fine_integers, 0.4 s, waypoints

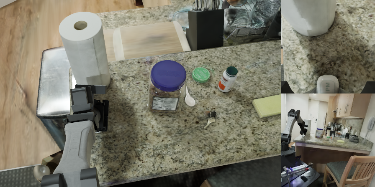R 399 353 18, 53 31 -79, 51 -86 0, 46. Camera 144 6 817, 47 30 -83, 55 -83 1
39939,35335,1847,-27273,-7418,-9270,4592

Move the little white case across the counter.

39970,35155,1698,-27281,-7479,-9258,3907
